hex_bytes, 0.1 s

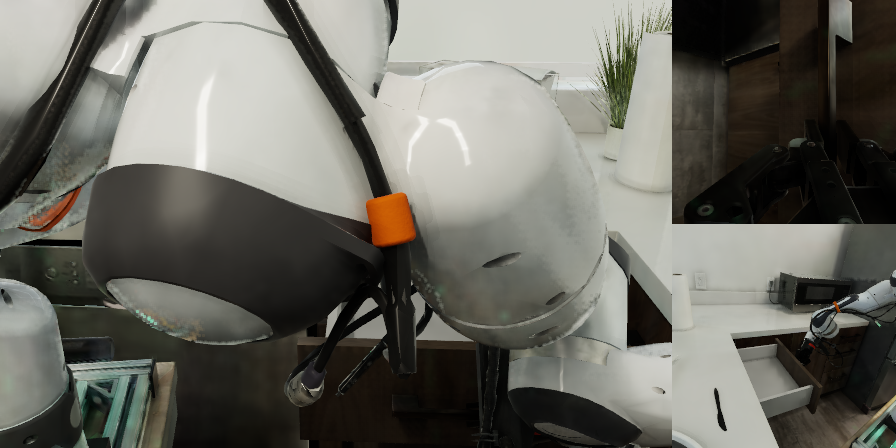R 180 550 645, -37 65 66, 4 -70 71, 15. Camera 667, 0 40 91, 100 0 0

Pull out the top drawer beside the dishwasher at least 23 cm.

800800800800800800FFF
